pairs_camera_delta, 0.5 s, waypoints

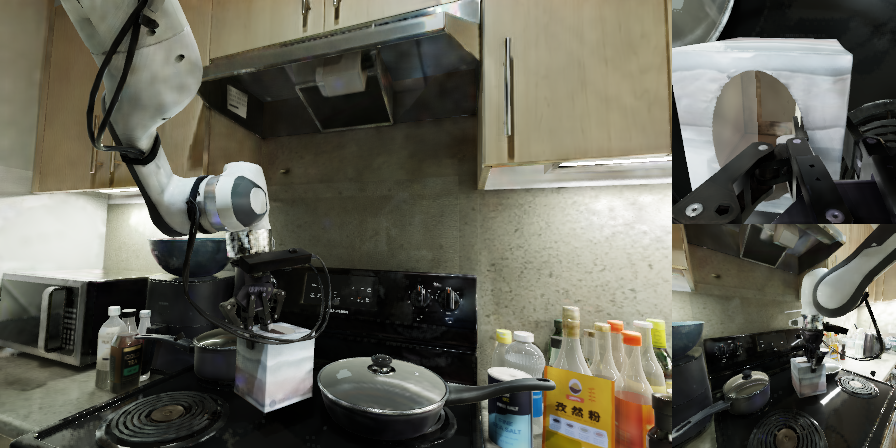R -154 230 645, 9 100 1, -72 7 -69, 29. Camera 351, 2 -100 7

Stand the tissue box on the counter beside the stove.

position x=-3 y=-2 z=-4 rotation rx=+0.3 ry=-0.3 rz=+1.3 grip=-1
